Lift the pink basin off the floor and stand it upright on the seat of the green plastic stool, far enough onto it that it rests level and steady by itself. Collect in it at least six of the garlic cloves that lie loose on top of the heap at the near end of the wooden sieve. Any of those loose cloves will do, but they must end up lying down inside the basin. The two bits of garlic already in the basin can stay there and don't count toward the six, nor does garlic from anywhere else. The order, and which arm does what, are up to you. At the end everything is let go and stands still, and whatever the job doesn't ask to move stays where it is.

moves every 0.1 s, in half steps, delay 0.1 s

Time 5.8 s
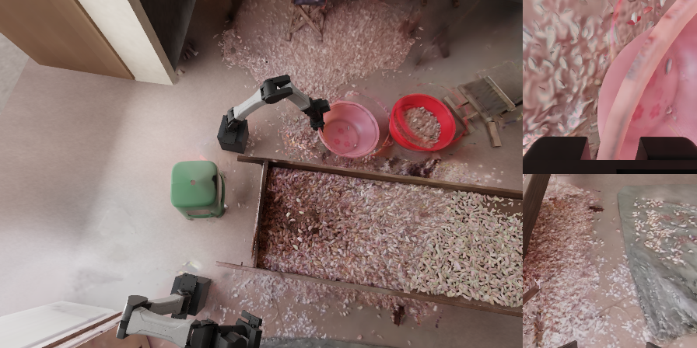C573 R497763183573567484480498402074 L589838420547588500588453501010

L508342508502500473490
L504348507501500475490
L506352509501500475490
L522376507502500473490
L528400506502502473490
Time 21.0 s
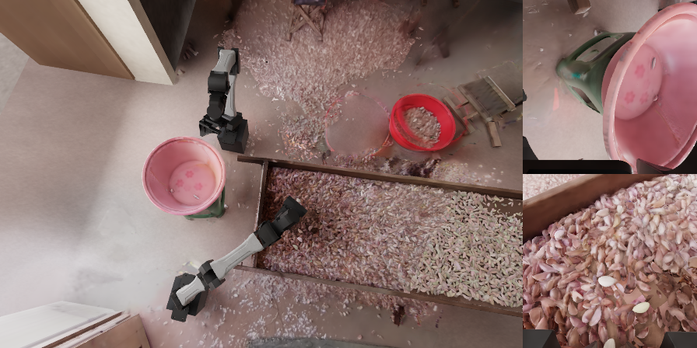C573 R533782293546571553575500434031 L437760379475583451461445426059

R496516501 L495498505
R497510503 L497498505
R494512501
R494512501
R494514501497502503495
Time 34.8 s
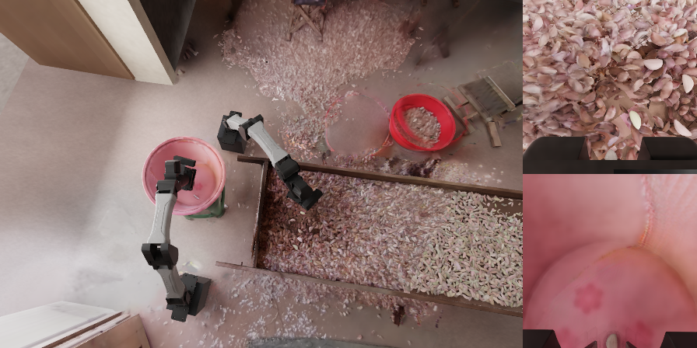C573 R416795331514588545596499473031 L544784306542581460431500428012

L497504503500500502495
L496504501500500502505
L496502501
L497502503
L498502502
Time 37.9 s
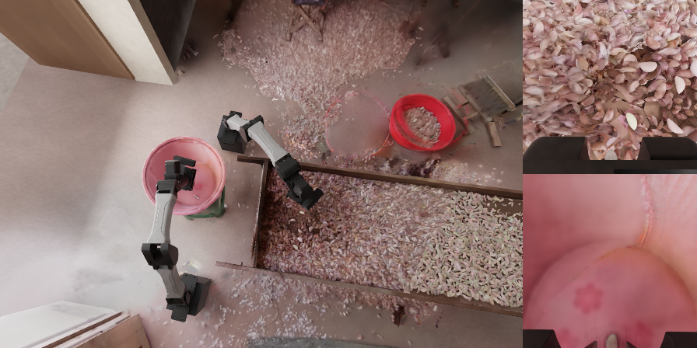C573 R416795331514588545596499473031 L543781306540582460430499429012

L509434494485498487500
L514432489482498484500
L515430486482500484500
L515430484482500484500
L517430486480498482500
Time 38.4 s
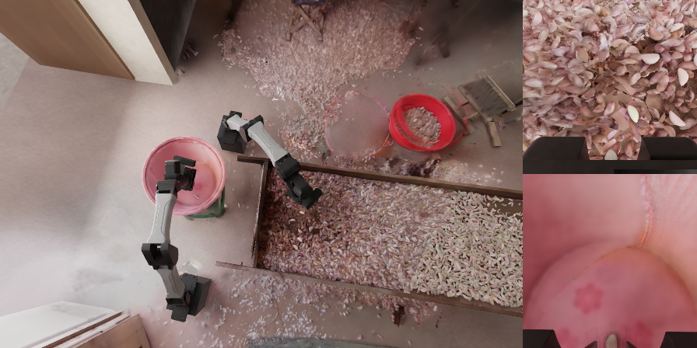C573 R416795331514588545596499473031 L542782308539584462430500429012

L515434486482498484500
L513448487485498487500
L511474487490500492500
L510500492
L505512497
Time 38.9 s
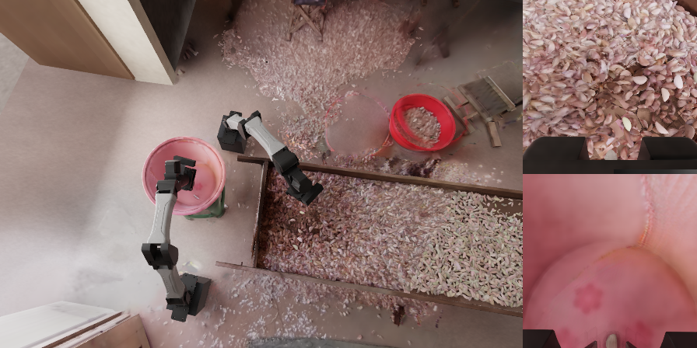C573 R416795331514588545596499473031 L543771306545577454430498429012

L502516500
L500516500
L500516502
L498516502
L498516502
L498516502
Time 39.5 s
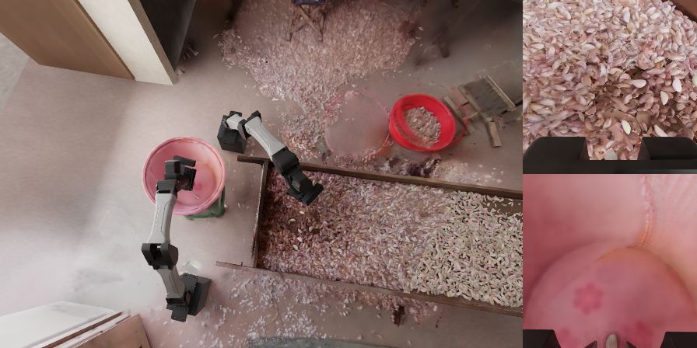C573 R416795331514588545596499473031 L544771305545576453430498429012

L500512502
L500508500
L500506500
L500506500
L502504500
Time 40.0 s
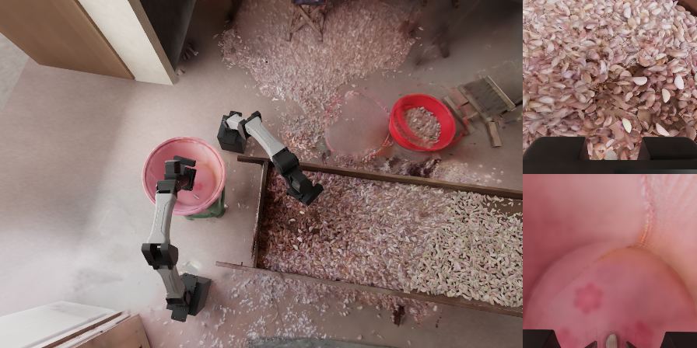C573 R416795331514588545596499473031 L544772306544577454430498429012

hold
hold
hold
hold
L500494500
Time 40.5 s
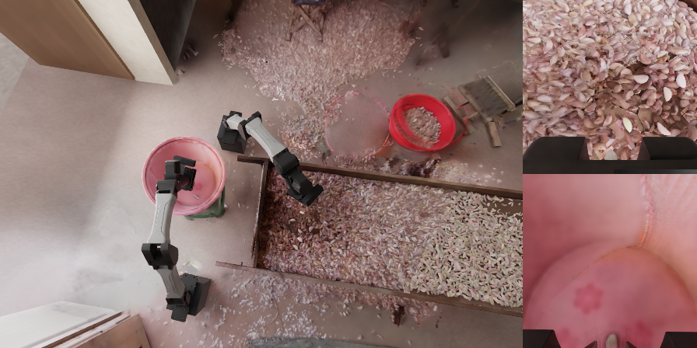C573 R416795331514588545596499473031 L544774306544578455430498429012

L500494500
L500494500
L500494500
R505484497502500500500 L499488515
R509470494 L498486529
R520436487506502501500 L490472558
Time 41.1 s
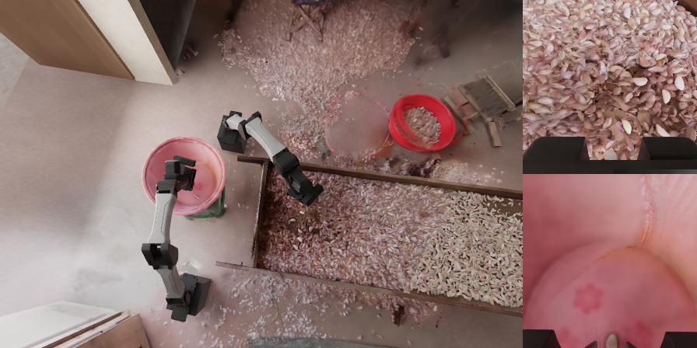C573 R416795331514588545596499473031 L544773306544577454430498429012

R527404482508504498500 L486446581
R540364477514508497500 L470410603495508497500
R551336472519512494500 L453386611492518494500
R564334457519514492500 L419394604497528495500
R575344442514516491500 L390416595502534500500
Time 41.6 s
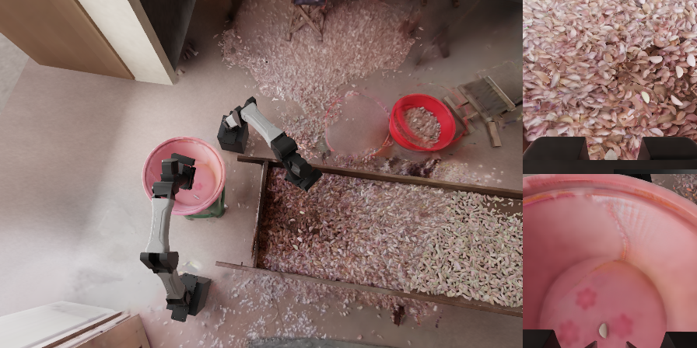C573 R421775329517583553595501469031 L541765323544579456429501430012

R592376428510518492500 L363446574507538505500
R606402417506518490500 L344468556512540508500
R622438407502516489500 L330484536512540510500
R631458407504516489500 L326490529512538510500
R636488410504514489500 L330492528512534510500
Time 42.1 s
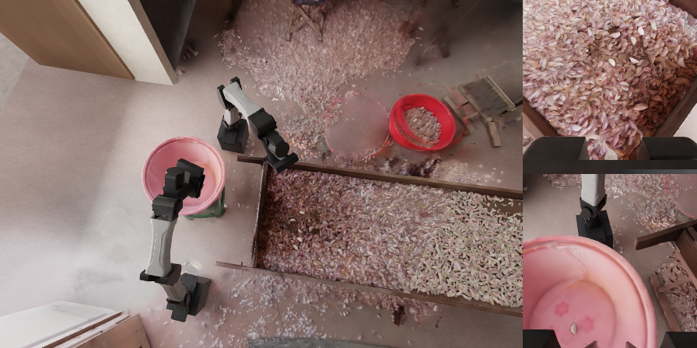C573 R438750319528574561591501458031 L520753334536579450417503445012

R635500425510510490500 L334490529512532508500
R633506437514506489500 L339490532514528507500
R633504445518504488500 L342490536514524507500
R635502451517504486500 L347492539513522505500
R635500451517504486500 L351488540513520505500
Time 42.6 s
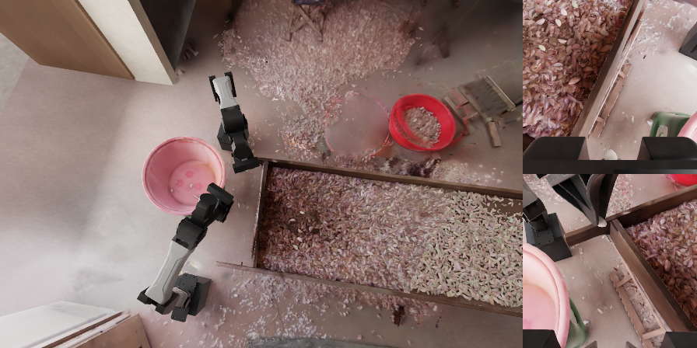C573 R470751295542571556582496443031 L483750334518584448404504473012

R634500449517502486500 L353486539511518504500
R633502445516502488500 L357484536509518502500
R633504443514502489500 L362506533509516502500
R633504443514502489500 L367530528513516503500
R634512447510500492500 L380564521515516503500
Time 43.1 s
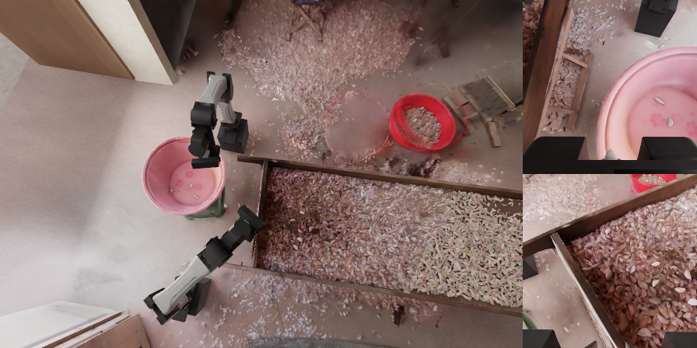C573 R496752281552564556576495435031 L453748338507586449400504493012

R638528450509500496500 L389592515516516500500
R645550463506500501500 L405616507513518501500
R648554473508502500500 L412622493507518505500
R645562496510502498500 L425626484502520508500
R641570515512504497500 L428624479496522511500
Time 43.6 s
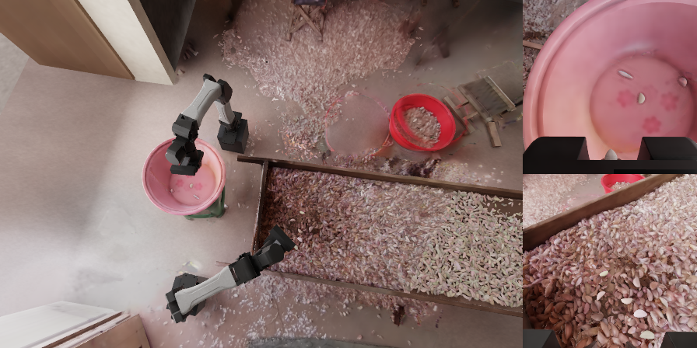C573 R526758265560560554568497427031 L431769343501593462401506513012

R623576536510500498500 L431616477495522513500
R605580548506498501500 L435606478495520513500
R575568549505496503500 L443580476492514512500
R555552545 L452562480492510510500
R533534536 L464540486492506510500
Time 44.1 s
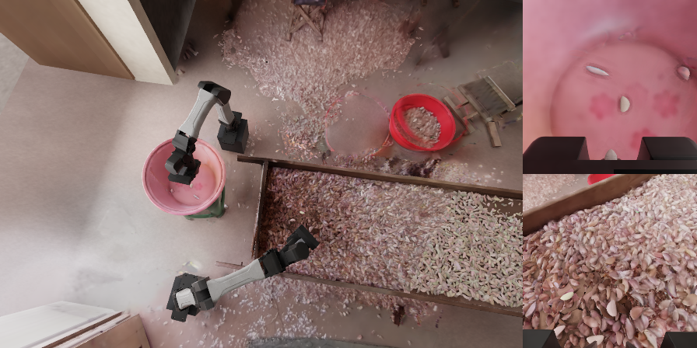C573 R547773269561559553566499425031 L423790341496593465403504523012

R522524532 L474528492494504508500
R514520524 L481518498495502507500
R511520520 L486514501
R510524516 L489512507
R507524515 L492512508
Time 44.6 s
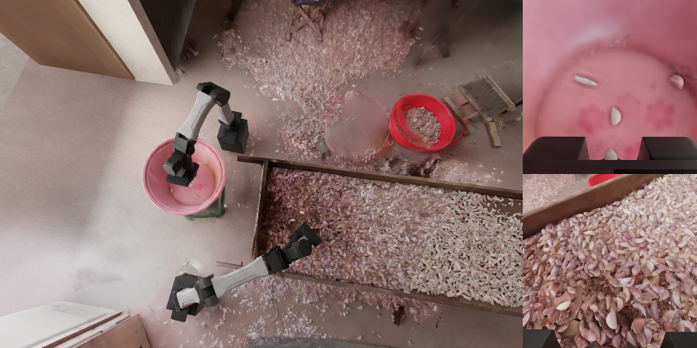C573 R550773271562557554567498425031 L420794339493592461403503524012

R507524515 L492512510
R507524515 L492512512
R505524513 L494508510
R502516510 L493502506
R499504506 L496498501
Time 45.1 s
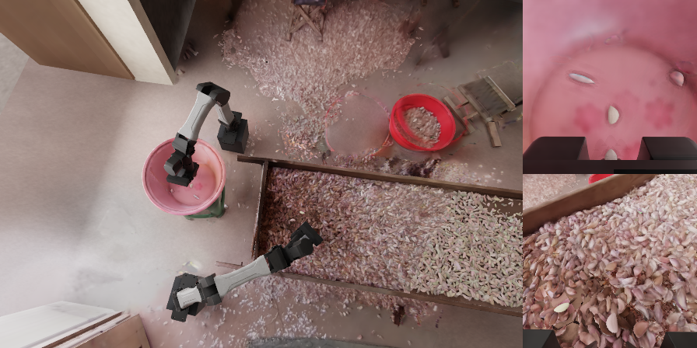C573 R551777273561558554567500426031 L419795340492592462403502525012

R500494502
R500492500
R500494500
hold
hold
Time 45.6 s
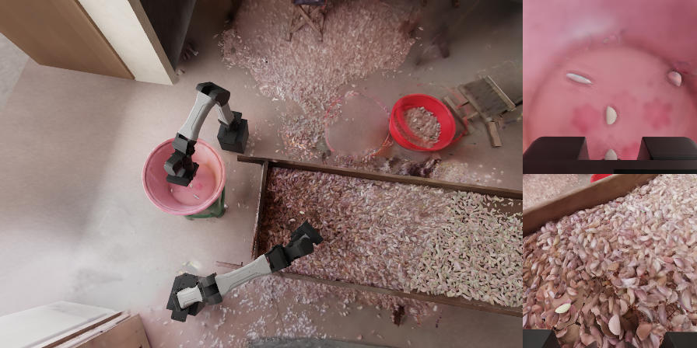C573 R551777273560558555568501426031 L419796340491592462403501525012

hold
hold
hold
hold
hold
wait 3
